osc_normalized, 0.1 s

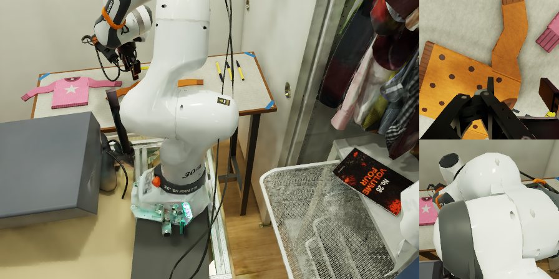R 545 211 33, 0 0 -100, 83 55 0, 57. Camera -564 -47 932, 65 -2 -76, -3 -100 0

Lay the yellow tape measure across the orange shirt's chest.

[0.057, -0.078, 0.013, -0.011, -0.002, -0.055, -0.30]
